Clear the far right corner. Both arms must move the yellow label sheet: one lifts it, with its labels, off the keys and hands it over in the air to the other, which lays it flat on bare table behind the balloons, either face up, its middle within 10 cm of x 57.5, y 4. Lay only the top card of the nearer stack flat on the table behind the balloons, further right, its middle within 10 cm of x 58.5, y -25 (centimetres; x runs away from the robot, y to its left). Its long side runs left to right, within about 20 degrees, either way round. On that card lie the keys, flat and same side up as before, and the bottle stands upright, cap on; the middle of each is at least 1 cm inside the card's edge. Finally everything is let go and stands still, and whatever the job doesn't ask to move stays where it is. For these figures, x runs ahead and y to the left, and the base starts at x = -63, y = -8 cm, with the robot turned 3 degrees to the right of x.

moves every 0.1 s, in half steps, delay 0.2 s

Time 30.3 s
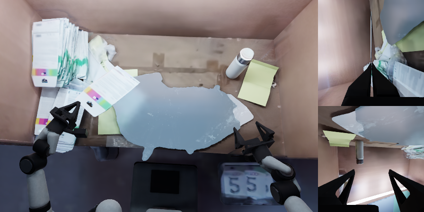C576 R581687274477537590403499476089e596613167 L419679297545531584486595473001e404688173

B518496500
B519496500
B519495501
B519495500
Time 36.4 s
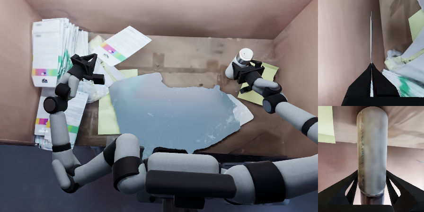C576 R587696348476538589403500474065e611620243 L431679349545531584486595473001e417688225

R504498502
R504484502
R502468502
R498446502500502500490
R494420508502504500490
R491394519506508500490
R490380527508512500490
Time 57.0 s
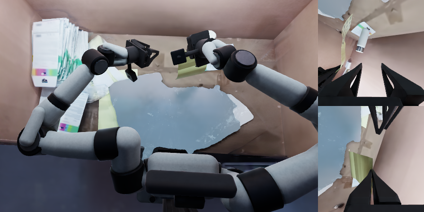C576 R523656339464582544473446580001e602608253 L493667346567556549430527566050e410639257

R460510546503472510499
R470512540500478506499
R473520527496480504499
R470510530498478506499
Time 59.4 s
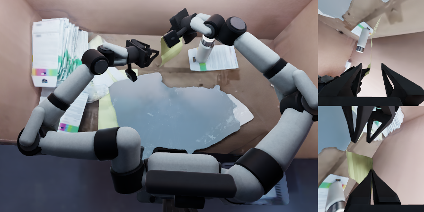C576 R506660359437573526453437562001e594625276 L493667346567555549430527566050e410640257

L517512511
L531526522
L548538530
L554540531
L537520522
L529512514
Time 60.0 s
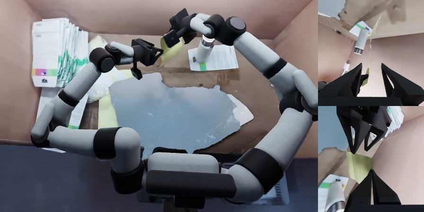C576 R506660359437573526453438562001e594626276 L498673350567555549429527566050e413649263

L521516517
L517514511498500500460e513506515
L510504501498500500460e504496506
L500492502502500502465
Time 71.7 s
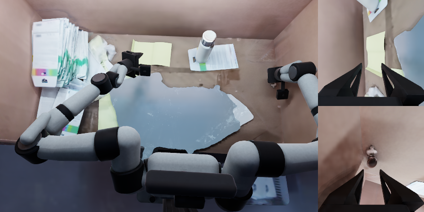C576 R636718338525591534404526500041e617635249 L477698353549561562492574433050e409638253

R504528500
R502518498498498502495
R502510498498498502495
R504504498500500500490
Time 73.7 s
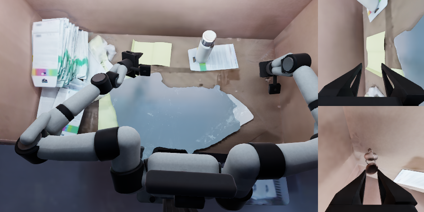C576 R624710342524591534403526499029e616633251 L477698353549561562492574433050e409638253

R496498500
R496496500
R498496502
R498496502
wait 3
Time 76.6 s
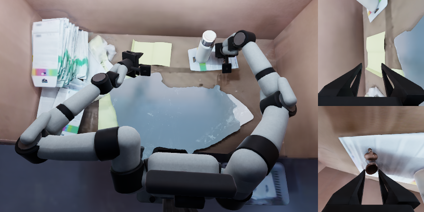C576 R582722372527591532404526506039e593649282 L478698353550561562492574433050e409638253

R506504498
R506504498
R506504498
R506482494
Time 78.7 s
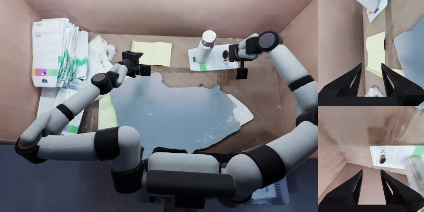C576 R588698354527591532404525508046e607631265 L478698353550561562492574433050e409638253

hold
hold
hold
hold
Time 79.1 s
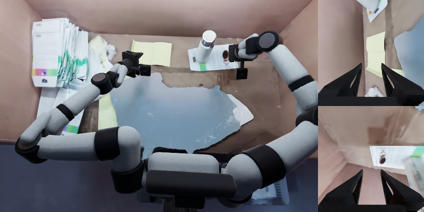C576 R588698354527591532404525508046e607631265 L478698353550561562492574433050e409638253

hold
hold
hold
hold
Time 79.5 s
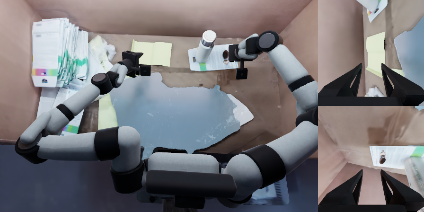C576 R588698354527591532404525508046e607631265 L478698353550561562492574433050e409638253

done
